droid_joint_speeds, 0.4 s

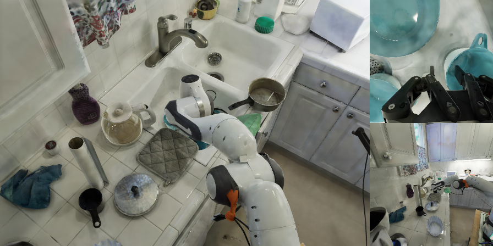R joints -19 71 12 -49 -13 111 -86, 729 -165 46, -14 3 -99, -97 19 14, 40. Camera 78 227 1215, 51 -28 -81, -48 -88 0

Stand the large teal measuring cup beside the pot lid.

[0.00, 0.01, 0.00, 0.02, 0.00, -0.01, 0.00, 0.52]
